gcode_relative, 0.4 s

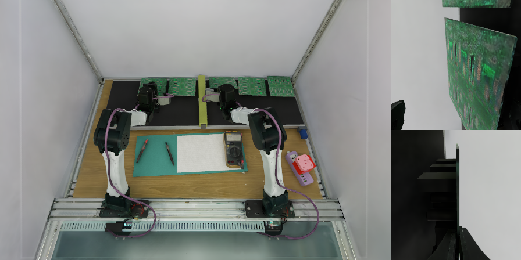R 588 -135 106, 94 1 -34, 34 1 94, 2. L 574 229 99, 93 -1 -36, -36 1 -93, 85. Camera -164 7 950, 51 0 -86, 0 -100 0

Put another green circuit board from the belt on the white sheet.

T1 G91 G1 X-5.7 Y1.4 Z-6.2 A-0.2 B0.6 C0.5 S46.2
T2 G91 G1 X2.5 Y0.5 Z-0.1 A0.0 B0.1 C0.6 S59.8
